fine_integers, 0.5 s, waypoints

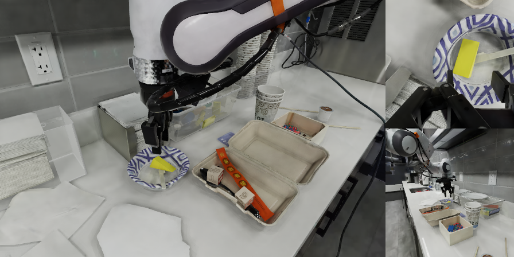R 705 181 90, 0 -2 -100, -34 94 -2, 52. Camera 405 528 422, 44 -72 -53, -84 -54 4
70475,18083,9025,-5399,30941,-247,5196

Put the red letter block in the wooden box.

62980,15846,9556,-14761,27787,-64,5219
